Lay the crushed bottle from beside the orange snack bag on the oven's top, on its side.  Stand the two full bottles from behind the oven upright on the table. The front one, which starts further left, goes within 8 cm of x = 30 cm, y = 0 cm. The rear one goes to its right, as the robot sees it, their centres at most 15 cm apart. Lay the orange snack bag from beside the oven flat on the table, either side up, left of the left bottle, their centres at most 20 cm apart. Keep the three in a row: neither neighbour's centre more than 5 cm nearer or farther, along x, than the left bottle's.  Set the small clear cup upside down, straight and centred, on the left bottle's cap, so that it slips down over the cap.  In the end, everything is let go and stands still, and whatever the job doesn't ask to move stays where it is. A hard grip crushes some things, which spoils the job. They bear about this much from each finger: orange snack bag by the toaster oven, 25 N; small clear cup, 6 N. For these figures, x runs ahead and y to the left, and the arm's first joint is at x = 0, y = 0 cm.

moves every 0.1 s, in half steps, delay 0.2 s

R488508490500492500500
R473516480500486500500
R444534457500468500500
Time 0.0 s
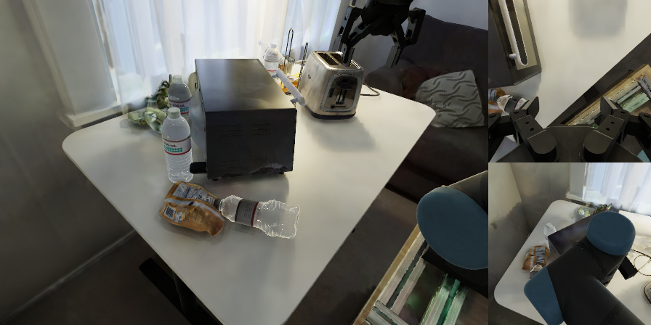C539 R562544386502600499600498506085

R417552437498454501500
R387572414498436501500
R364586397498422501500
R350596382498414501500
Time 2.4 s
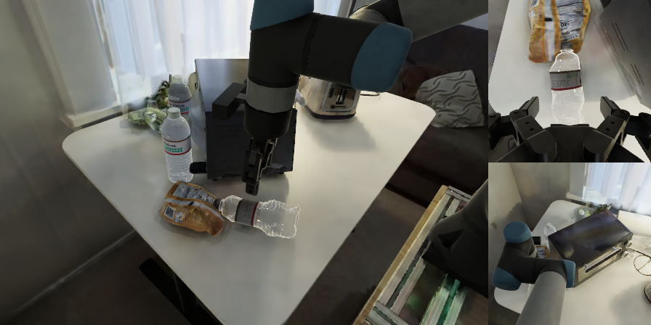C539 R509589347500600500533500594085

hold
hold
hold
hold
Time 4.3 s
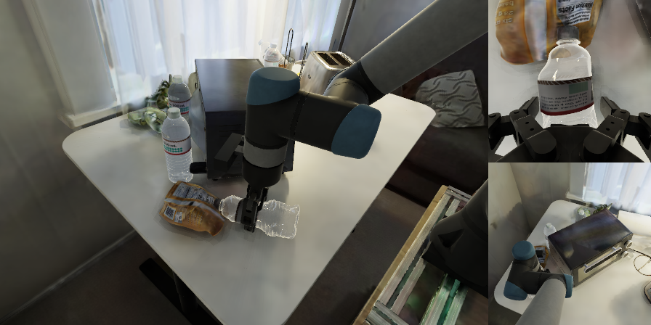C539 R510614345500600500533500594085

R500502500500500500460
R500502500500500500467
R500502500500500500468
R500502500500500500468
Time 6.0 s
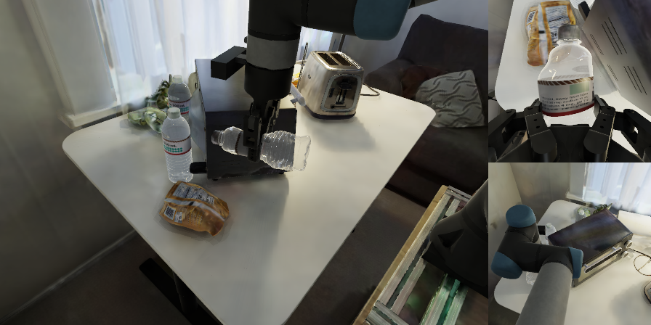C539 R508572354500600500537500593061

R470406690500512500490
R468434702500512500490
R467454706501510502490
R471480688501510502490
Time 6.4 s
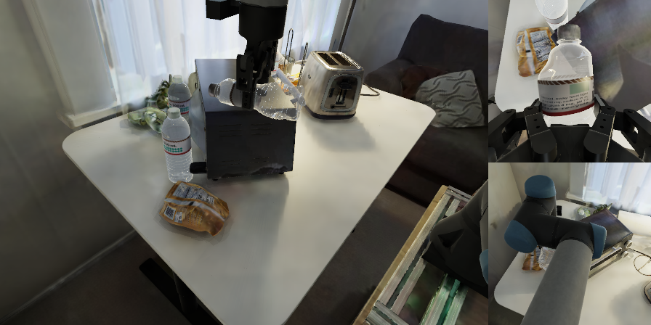C539 R505557373501600500541500591061

R476500667501510502490
R481526628500508500490
R486546597500508500490
R491552563500506500490
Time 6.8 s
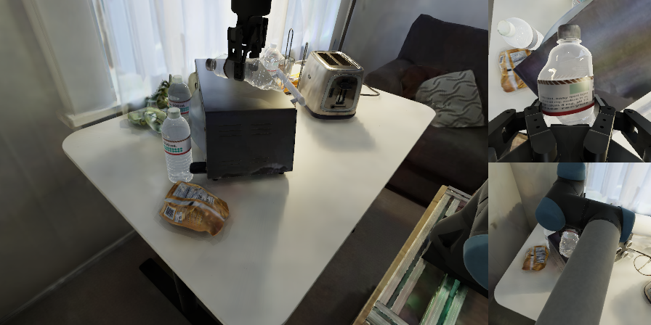C539 R501554395500600500545500589061

R496552540
R498540524
R501532515
R501520508
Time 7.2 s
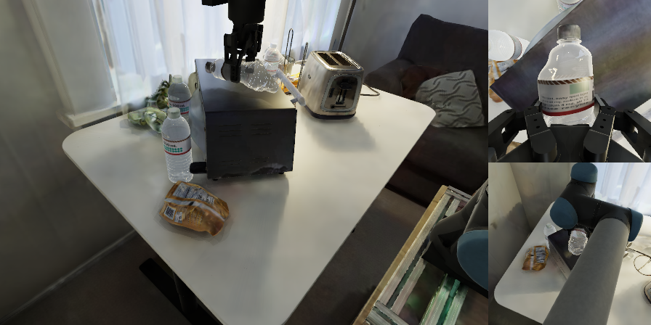C539 R500560404500600500547500588061

R502512506
R502506506500502500524
R502502506500502500524
R501500504500502500524
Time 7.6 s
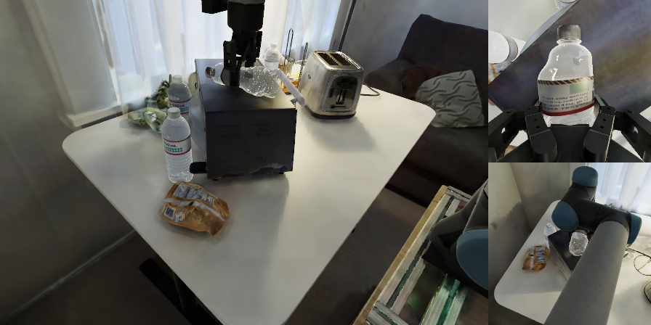C539 R499563405500600500547500588061

R501500504500500500524
R501500504500500500517
hold
hold
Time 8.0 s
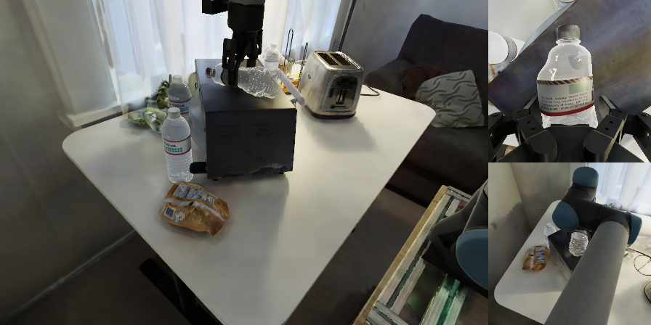C539 R500563405500600500548500588083

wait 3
R499476498
R499454498
R499430498
R499410498
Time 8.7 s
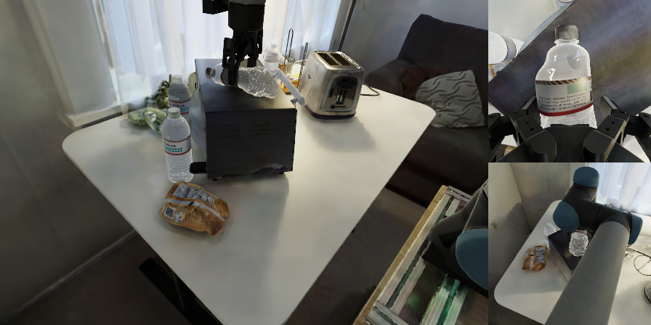C539 R500563406500600500548500588085

R496412495500512500500
R493420492500524500500
R481430483500544500500
R470438475500558500500
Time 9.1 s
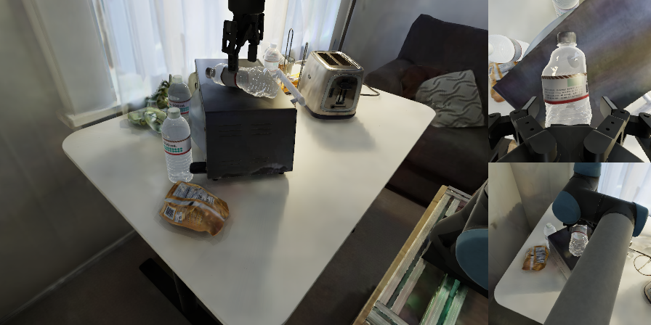C539 R500554406500600500549500587085

R457450465501566502500
R449462459501568502500
R440474452500568500500
R431484446500570500500
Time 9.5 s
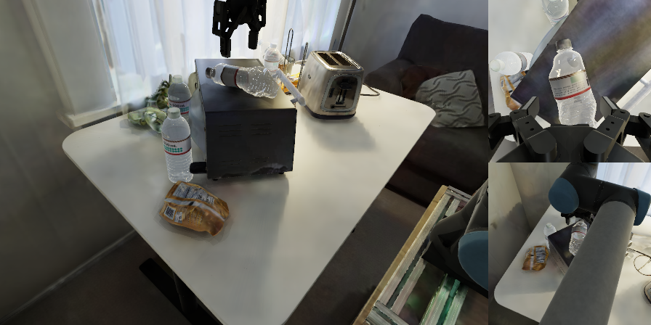C539 R497547404500600500563500577085

R416494435500578500473
R405500426500586500473
R394510420500592500473
R388516415500598500490
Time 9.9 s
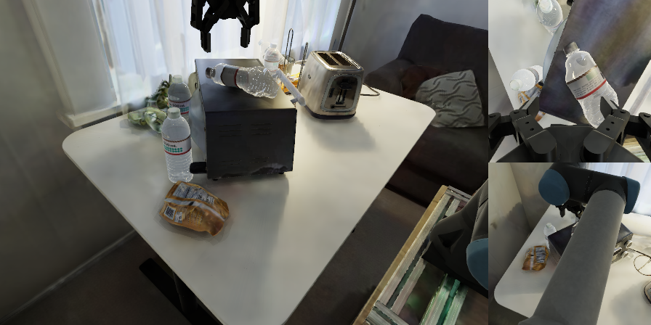C539 R489544398500600500586500552085

R396522421500592500487
R405526426500588500500
R418532434500580500500
R428534443500576500500
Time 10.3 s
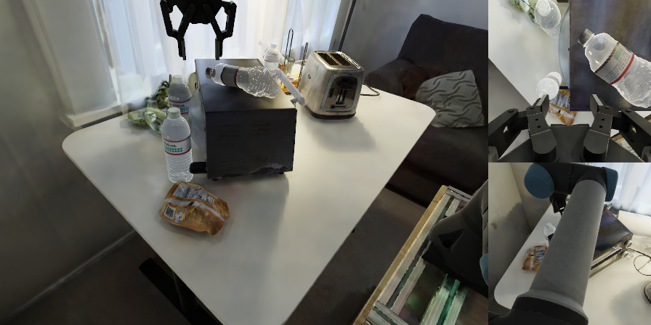C539 R476546389500600500599500515058

R440544452500574500500
R449550459500574500500
R461550470500560500500
R473546478500546500500
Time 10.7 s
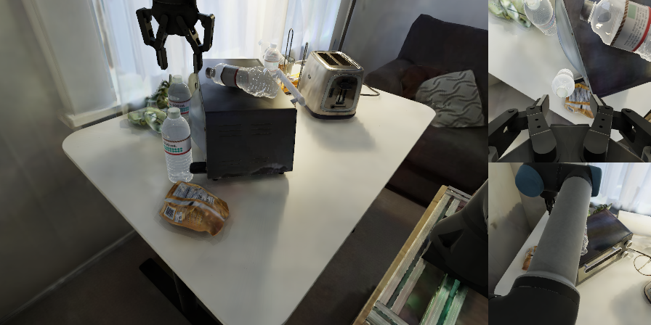C539 R467550383500600500598500482058

R484538485500530500500
R491532488500518500500
R495522491500508500500
R497514492
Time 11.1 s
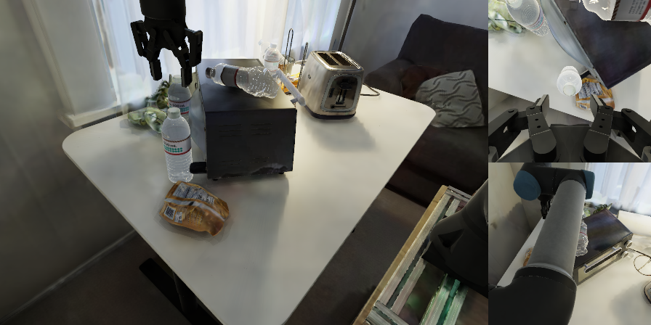C539 R464555380500600500592500461058

R498510494
R500506494
R500504494
R500504494
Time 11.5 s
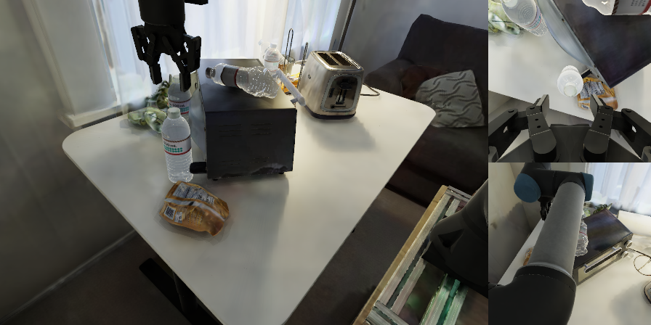C539 R463557380500600500591500459058

R500502496
hold
hold
hold
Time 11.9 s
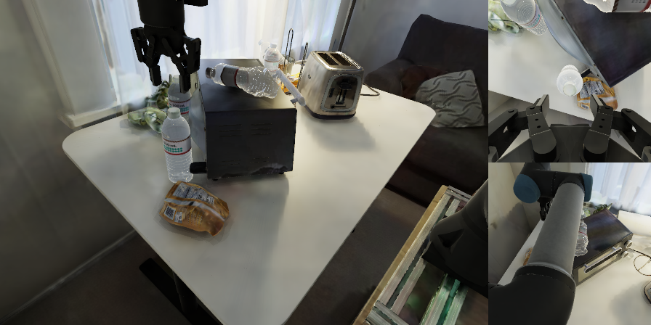C539 R463558379500600500591500459058

hold
R500518500
R501538502
R501564502
R501586502
R501584502
R501576502
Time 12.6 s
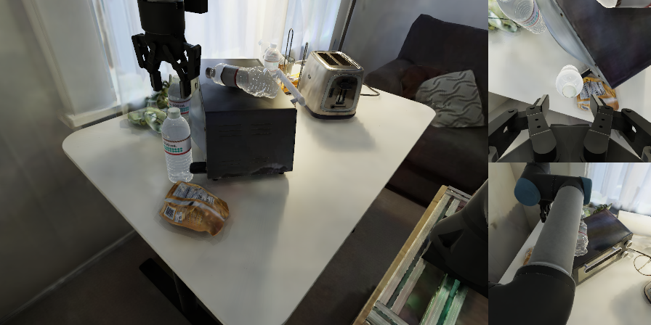C539 R463561379500600500591500459058

R501556502
R501540502
R501524502500500500460
R501514502500500500460
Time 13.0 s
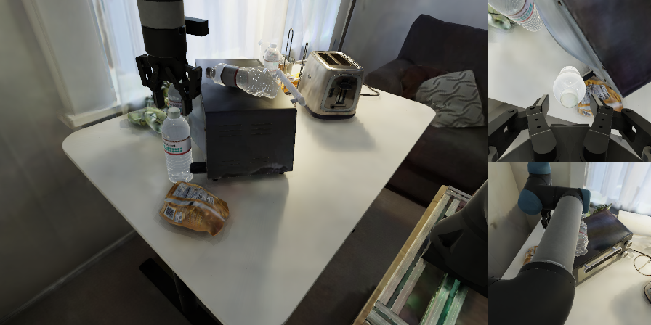C539 R463571379500600500591500459058

R501508502500500500460
R499504503
R499502503500500500466
R499500503500502500479
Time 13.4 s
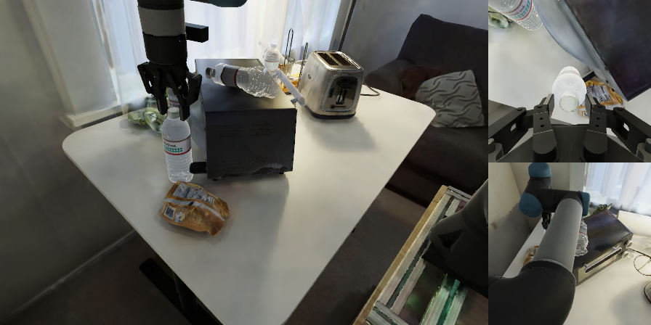C539 R463573379500600500591500459037

R501500502500502500485
R501500502500502500485
R496480508500500500485
R492460514
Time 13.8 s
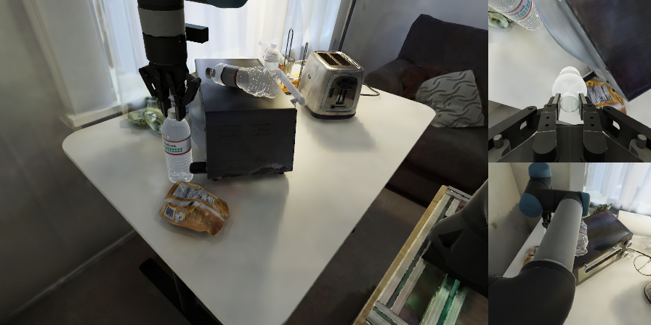C539 R463573379500600500591500459025

R488430509
R484404502
R492392473
R503388445
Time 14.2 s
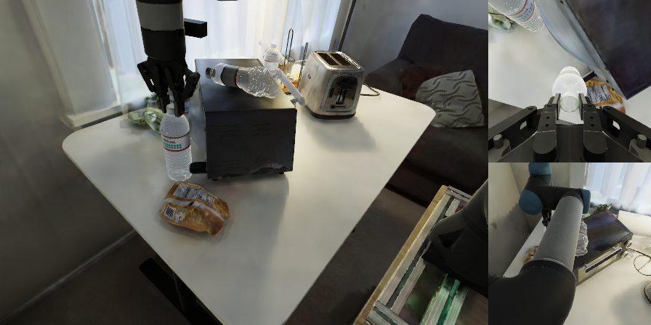C539 R462570380500600500591500459025

R531400410
R555412382
R584434375
R609454379
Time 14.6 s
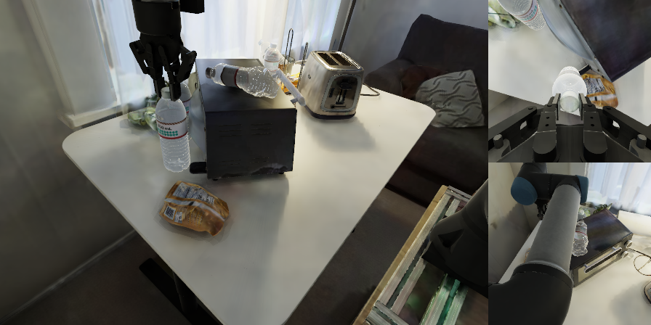C539 R463559375501600500591499459025

R638472407
R661484434
R687494470
R705500495
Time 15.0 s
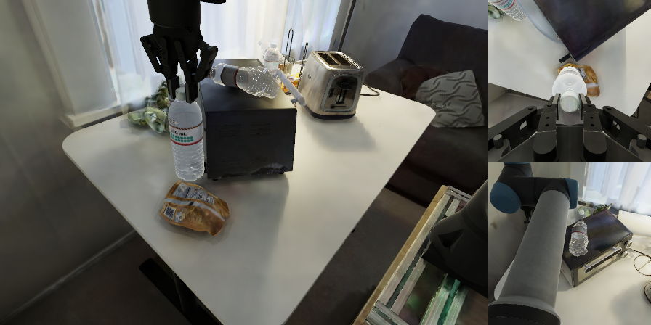C539 R475554361501600500591499459025

R718504518
R724508531
R726510541
R726512547
